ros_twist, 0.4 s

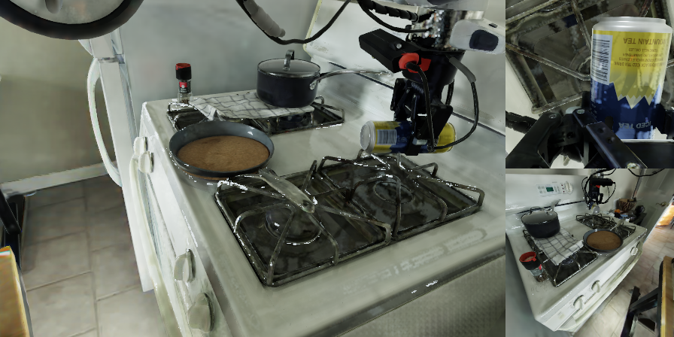R 748 -128 96, 1 1 -100, 56 83 1, 58. Camera 224 -365 350, 52 67 -54, 80 -59 4

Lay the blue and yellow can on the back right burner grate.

twist: {linear: {x: -0.001, y: 0.001, z: -0.001}, angular: {x: 0.01, y: 0.00, z: 0.00}}
gripper: {position: 0.019}
